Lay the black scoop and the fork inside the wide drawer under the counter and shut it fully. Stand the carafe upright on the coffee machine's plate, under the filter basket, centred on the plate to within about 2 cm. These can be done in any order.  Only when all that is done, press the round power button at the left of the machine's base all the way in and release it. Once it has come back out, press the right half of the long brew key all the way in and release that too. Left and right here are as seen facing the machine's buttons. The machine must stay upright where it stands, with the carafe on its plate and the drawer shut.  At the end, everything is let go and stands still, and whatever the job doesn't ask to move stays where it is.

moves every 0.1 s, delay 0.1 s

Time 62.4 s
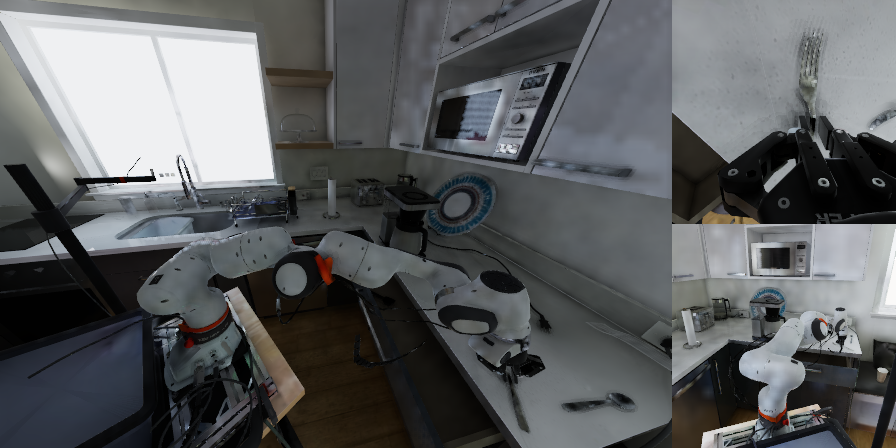C527 R616655316537593493586463465014e475583345

R500502499500500500491
R500501499500500500492
R500501499500500500493
R500501499500500500493
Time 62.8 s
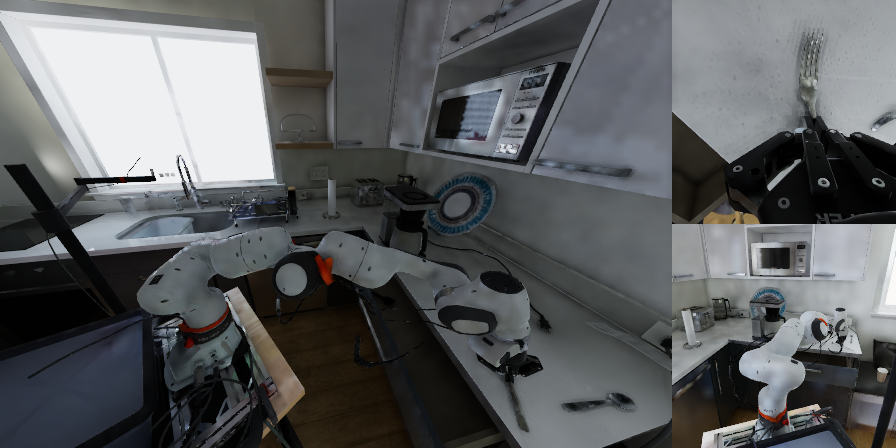C527 R616655316537593493586463465007e475583345

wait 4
R500495499
R500488500
R500478500
R500468501
R500458501
R499450501
R498456501
R497466500
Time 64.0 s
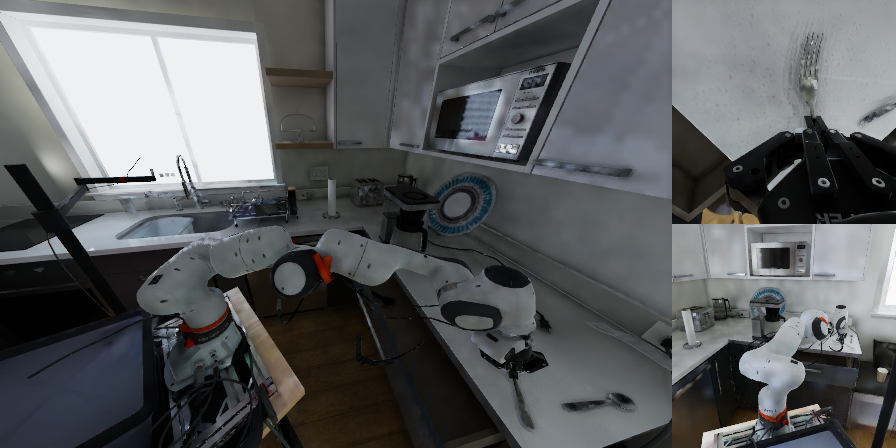C527 R617649316537593494586463465007e475582344

R496477499
R496484498
R496486498
R496486498
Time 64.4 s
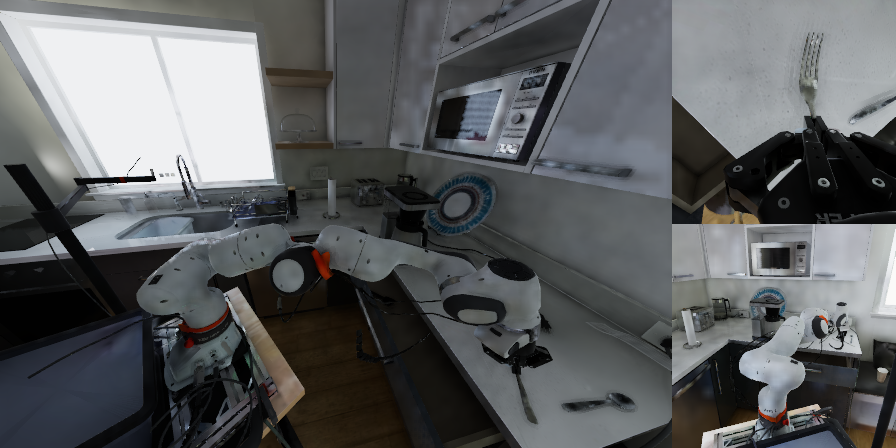C527 R617645316538593494586463465007e475580344

R496486498
R496488500
R496493501
R497498502
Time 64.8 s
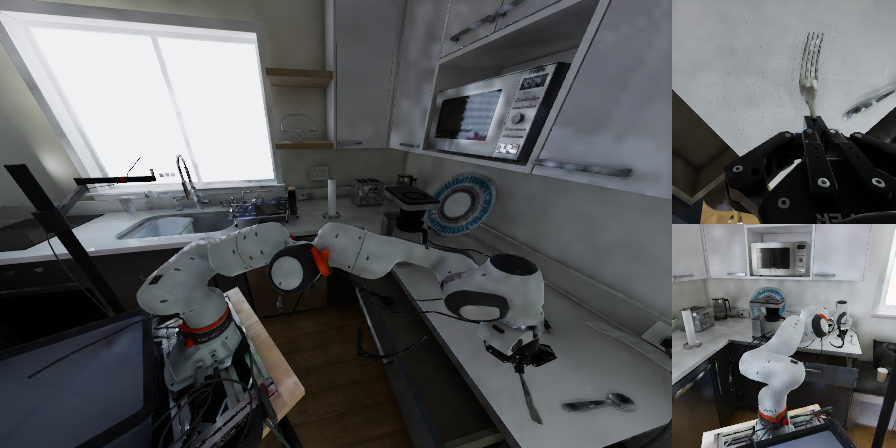C527 R617642315537592493586463466007e475578344

R498502501
R499504500
R500503499
hold
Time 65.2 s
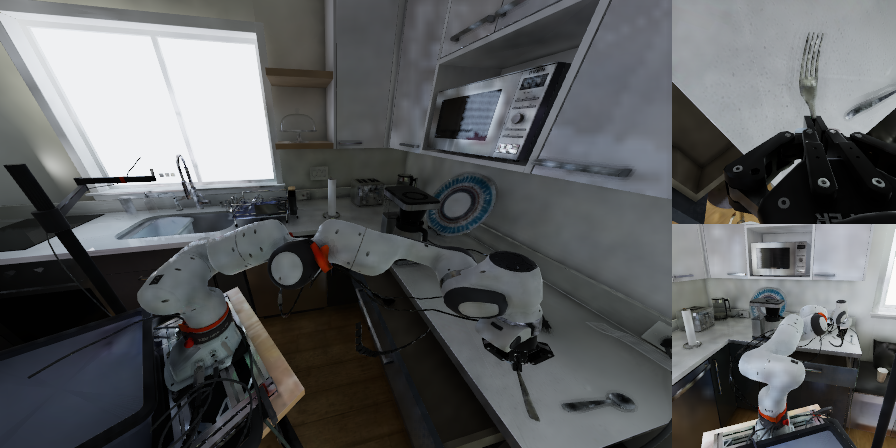C527 R616642316536593493587464465007e475576345

R502499499
R503498500
R503498500
R503499500
R503499500
R502499500
R502499500
R502499500
R479501509497487506493
R476502510497486507493
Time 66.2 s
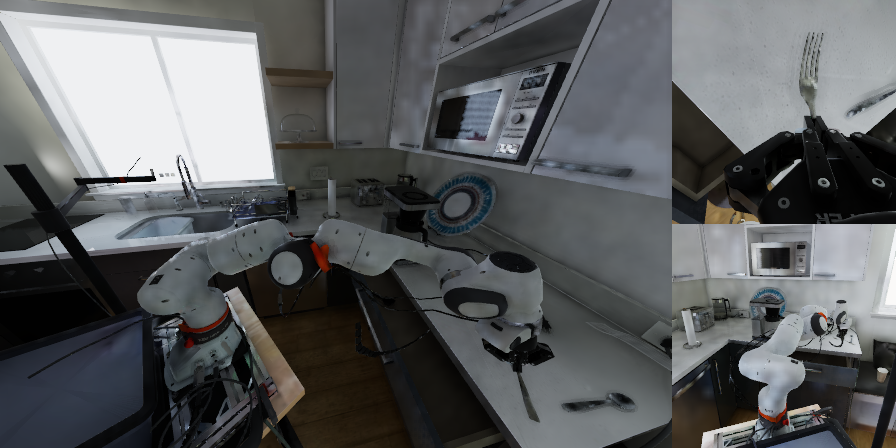C527 R615642316536593492587464467007e474574347

R451504520495473514493
R431504528496463516493
R413506535497454518493
R401506541499450513493
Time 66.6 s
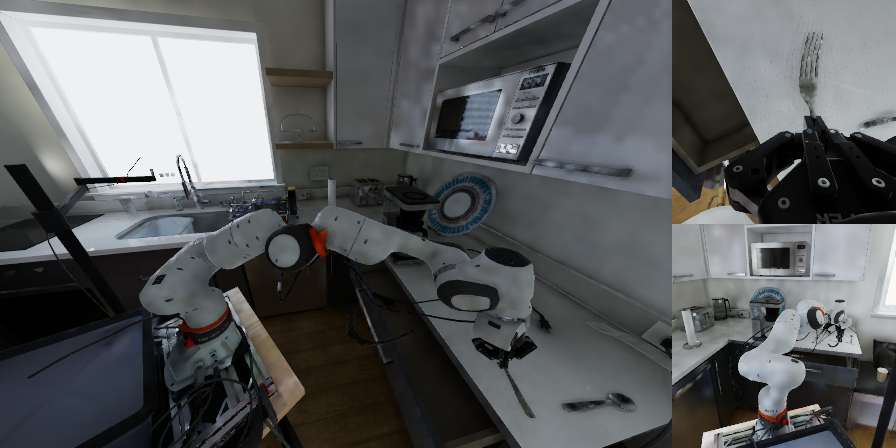C527 R607642319528596493596471492007e472565351

R390512542501448510493
R386536534502455508493
R376568524503462510493
R388604510502476512493
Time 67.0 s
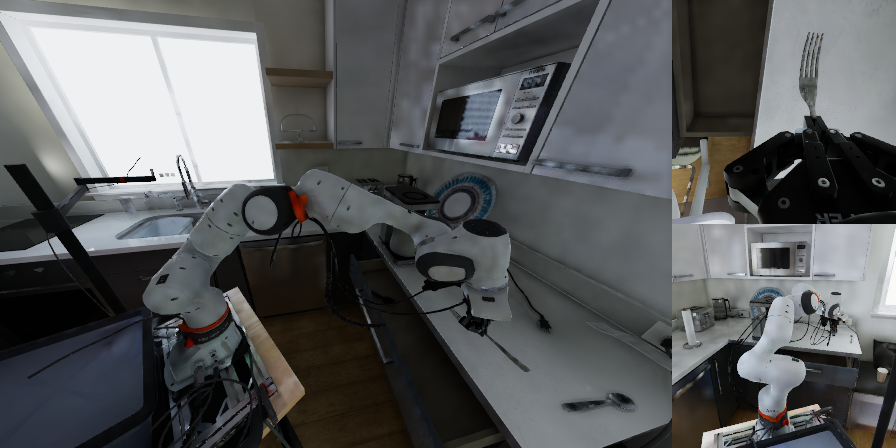C527 R596629332532595503586470540007e462544356

R409619502502487512493
R445605499501492507493
R479577500501494501493
R503557500502487498493
